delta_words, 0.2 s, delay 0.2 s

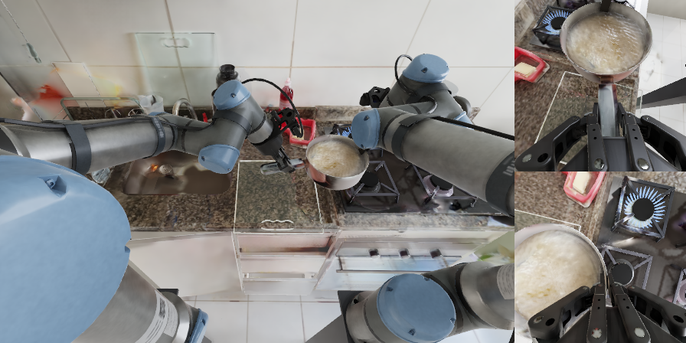R 337 550 560, -6 97 21, 97 1 25, 7. L 94 555 499, 51 85 11, 25 -2 -97, 33. Camera 750, 0 76 65, 100 1 0

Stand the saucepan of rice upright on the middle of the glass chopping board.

R left 25 down 16 close 7 L left 23 down 14 near 1 tipaway 0 close 32
